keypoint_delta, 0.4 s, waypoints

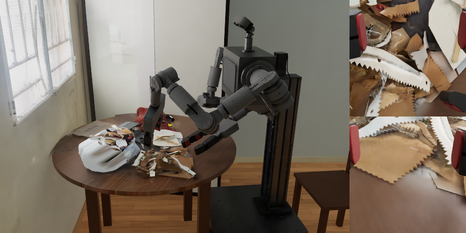R 87 825 1771, -80 33 -51, -51 8 86, 106. L -118 757 1752, -8 82 57, 39 -50 77, 106. Camera 880, 0 34 94, 100 0 0

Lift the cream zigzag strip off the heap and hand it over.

R502502497498502504503500497 L500499500499499500499499500
